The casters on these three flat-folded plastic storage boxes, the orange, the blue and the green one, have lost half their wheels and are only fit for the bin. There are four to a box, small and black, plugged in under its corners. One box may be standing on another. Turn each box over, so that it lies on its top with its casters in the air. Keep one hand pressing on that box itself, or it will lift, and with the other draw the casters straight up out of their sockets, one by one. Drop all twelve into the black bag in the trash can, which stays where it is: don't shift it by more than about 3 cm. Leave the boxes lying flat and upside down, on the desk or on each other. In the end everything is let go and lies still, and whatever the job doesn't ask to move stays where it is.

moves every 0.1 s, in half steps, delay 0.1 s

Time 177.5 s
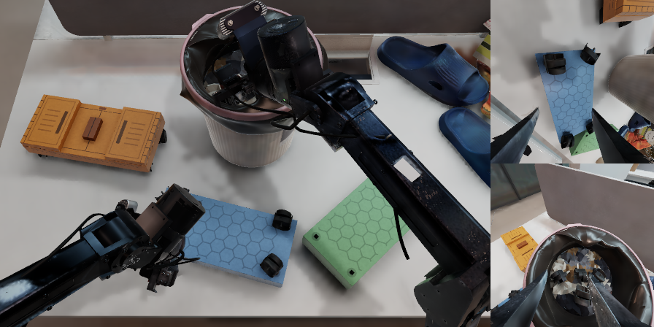C563 R495637362454555570583498556050 L466683306507595531534468589073

R459510355517464479477 L421506493443528516500
R461524358519462478485 L443506490456524510500
R466570381508468483478 L474506479471514503500
R472604401497474485485 L490504473479506502500
R482636430484486491482 L498502468484502501500
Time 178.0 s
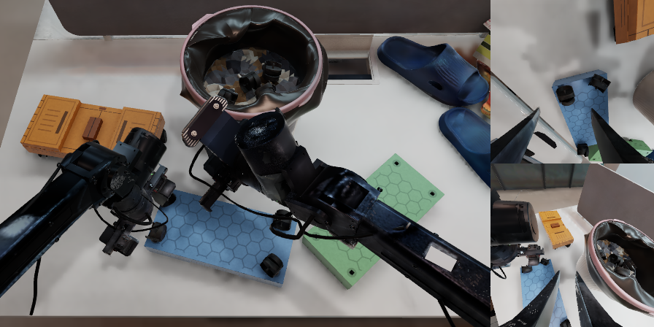C563 R486645327443556560563482576014 L453683311501600505548495588071

R488646446478494496490 L497504471486502500500
R493646457472500502500 L497506471486500500500
R493646461471502503500 L496506472486500500500
R498626465474502501500 L496504479488500501500
R502602470478502500500 L498504487493500500500
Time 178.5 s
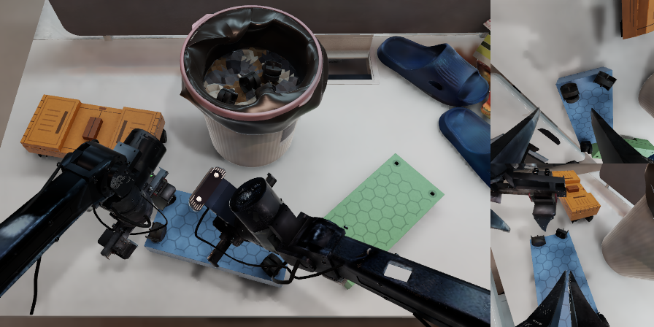C563 R486680314445569546559494580000 L453683309501600501549499587071

R497552485488502501500 L500502493
R497520495494502502500 L499500496
R494502499
R497504499
R499506498
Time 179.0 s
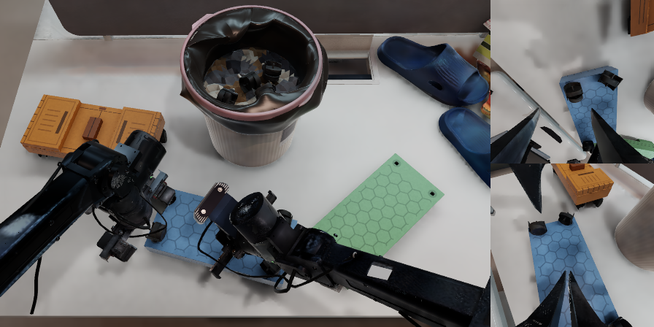C563 R486689312445572542560500580000 L452684308501600498549501587071

R499506498
R499506498
R499506498
hold
hold
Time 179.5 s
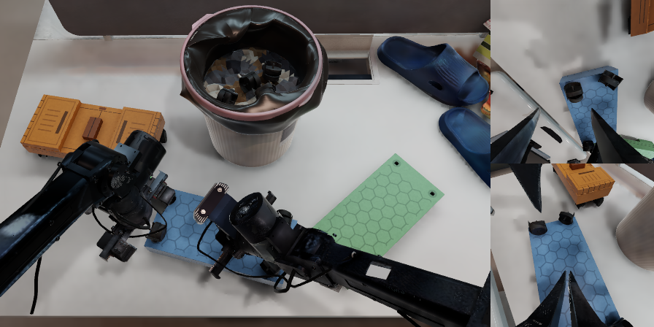C563 R486689312445572541560500580000 L452684308501600498549501587071

hold
R497512502501500502500 L503508508500486500500
R494522506502500503500 L506516516502474499500
R496542505 L508534526503462498500
R499552503 L508548531503456498500
R503546498499500498500 L507556522503468498500
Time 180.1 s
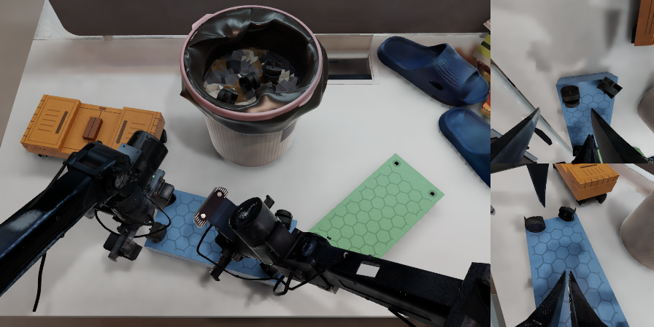C563 R486695312444572541560501580000 L453688310501600499535501594071

R504530499498500497500 L505558511503484501500
R511528495496500493500 L501548504501494502500
R522538486492500488500 L499538503
R545564470483500475500 L499522503501498502460
R567594453476500463500 L499512503501498502460
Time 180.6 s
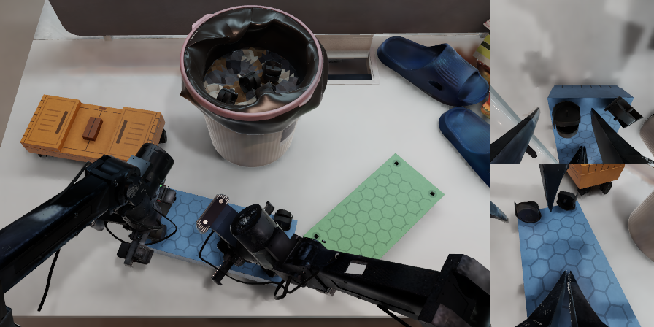C563 R486701311445573541560501580000 L453698310501600499525501597064

R589616439469500453500 L501504504501500502460
R608638424461500444500 L499500503501500502462
R607630426462498446500 L498498501498500501466
R604626426463500445500 L498498501498500501466
R603626427463500445500 L498492501498500501466
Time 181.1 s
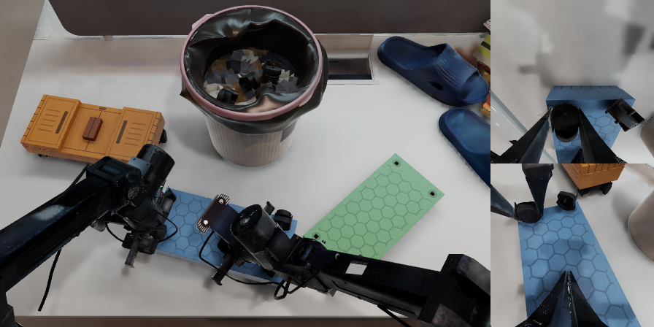C563 R486701311444572541560501580000 L453699311501600499525501597034

R606626428463500445500 L498486501
R606626428462500446500 L497476499
R606626428462500446500 L497470499
R604626426463498445500 L497466499
R604626426463498445500 L497466499
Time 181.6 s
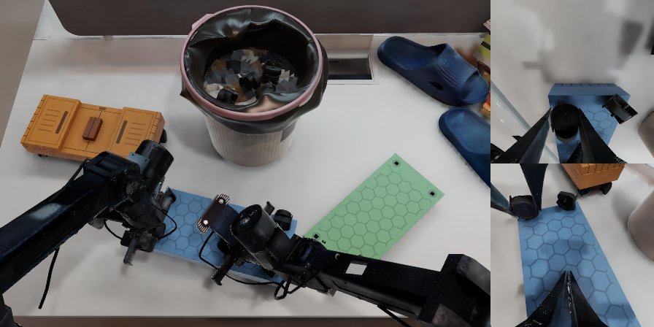C563 R486701311444572541560501580000 L453696310501600498525502597034

R606626428463500445500 L497470499
R606626428462500446500 L497470499
R604626426462498446500 L495454511506500506490
R604626426463498445500 L494440523514502510490
R604626426463500445500 L498416559532508519490
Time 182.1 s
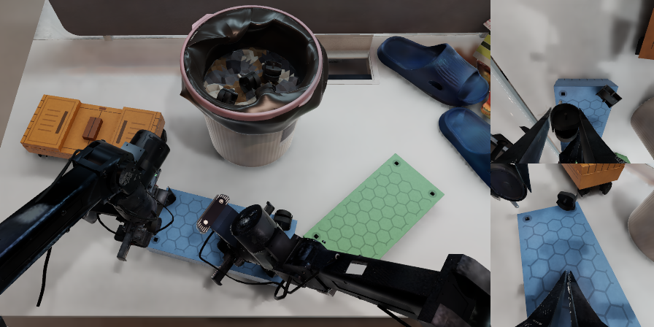C563 R486701311444572541560501580000 L453687311500600500526500597034

R604626426462500446500 L500402584547512524490
R606626428462500446500 L506390599557514527490
R606626428463500445500 L509386600558514529490
R604628426463498445500 L512378598560514530490
R604626426463498445500 L514372597562514528490
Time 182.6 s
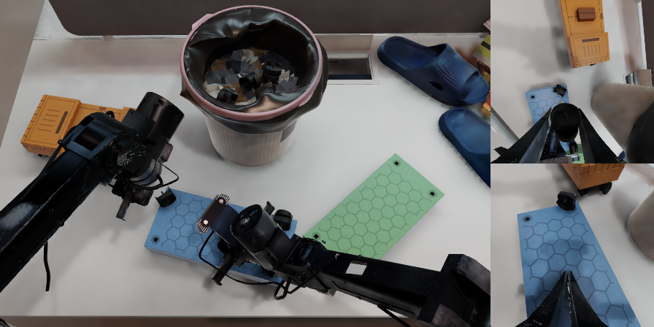C563 R486701311444572541560501580000 L455663330486592538538470588034

R604626426462500446500 L515368595562514531490
R606626428462500446500 L518366596561514534490
R606628428463500445500 L535380599553520539490
R604626426463498445500 L551392605547524541490
R604626426463498445500 L576436611530532538490
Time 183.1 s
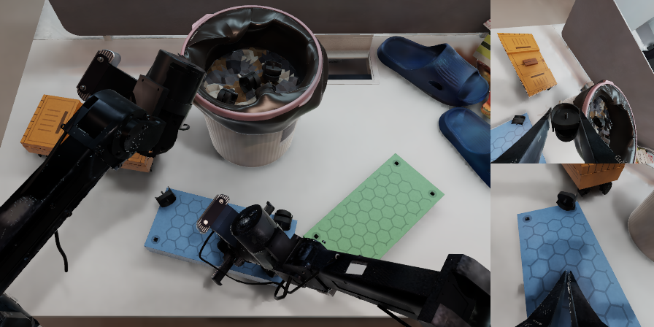C563 R486701311444572541560501580000 L462635352476562575560449562034

R604626426462498446500 L592470614518538534490
R606626428462500446500 L601502608507550532490
R604626426462500446500 L605518603500560529490
R604626426463500445500 L574512583500552522490
R604626426463498445500 L548506562502542518490
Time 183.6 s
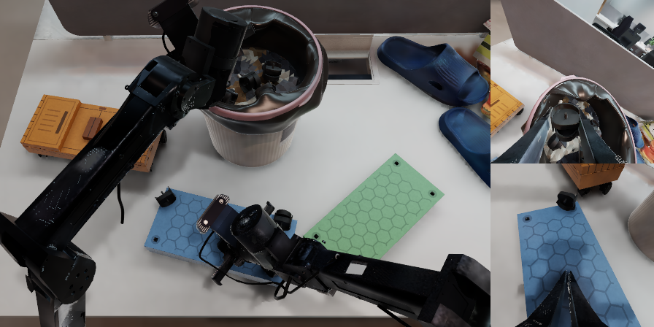C563 R486701311444572541560501580000 L483635376492553584588464530034

R606626428462500446500 L521492532505522511536
R606626428462500446500 L510480515507510503536
R604626426463498445500 L508480504506504498531
R604626426463498445500 L506486506505502497511
R604626426463500445500 L505492504
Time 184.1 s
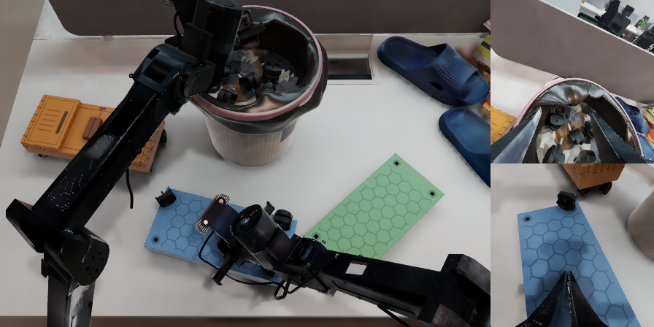C563 R486701311444572541560501580000 L486636382501553585594471518069

R606626428462500446500 L505492504
R606626428462500446500 L503490505
R604626426463498445500 L503488505505500497500
R604628426463498445500 L503490505
R606628428463500445500 L502492503
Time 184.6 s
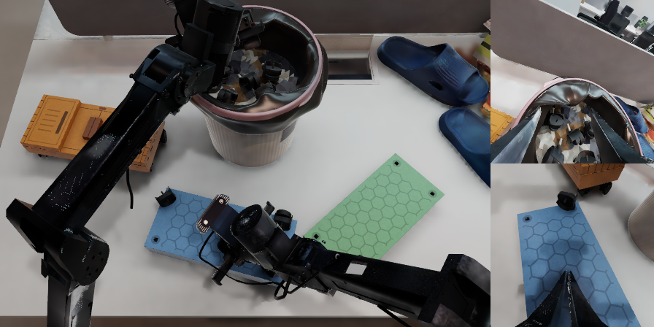C563 R486701311444572541560501580000 L486635382501553585594470518070

R606626428462500446500 L501494502
R604626426462500446500
R604628426463498445500
R604626426463498445500
R604626426463500445500
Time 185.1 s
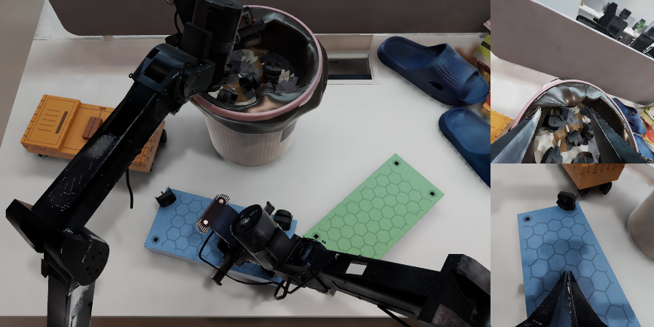C563 R486701311444572541560501580000 L486634382501552586594469517070

R606626428462500446500 L487504470488514508500
R606626428462500446500 L474508443478528514500
R604626426463498445500 L445502399469546523500
R604626426463498445500 L423496373468558528500
R606626428463500445500 L414514363471566529500
R606626428462500446500 L417534363473570528500
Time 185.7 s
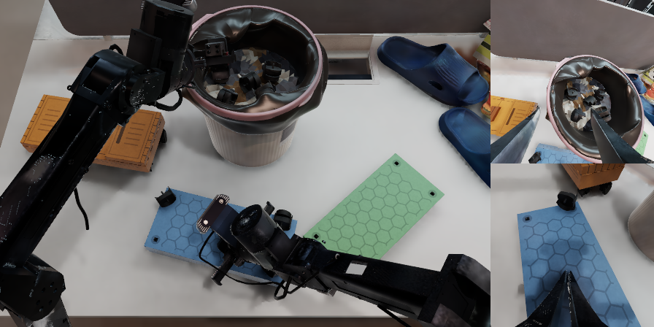C563 R486701311444572541560501580000 L475634364517567572598483493070

R604626426462500446500 L432580379471570532500
R604626426463498445500 L442612394473570535500
R604626426463498445500 L460644414469568540500
R604626426463500445500 L471654431467568541500
R606626428462500446500 L484656443469566537500
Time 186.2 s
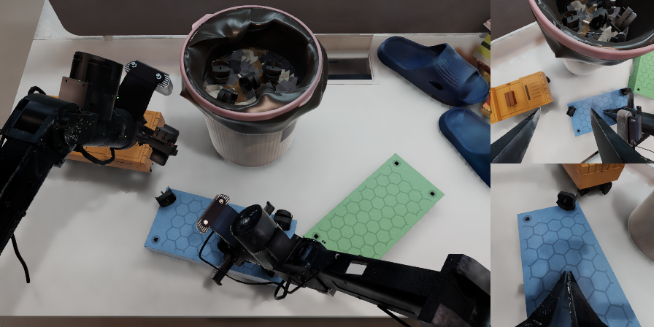C563 R486701311444572541560501580000 L460656340527587542584499446070

R606626428462500446500 L488660450470564534500
R604626426463498445500 L495644467480544520500
R604626426463498445500 L499628481491526511500
R604626426463498445500 L500596493498510504500
R606626428462500446500 L501574497
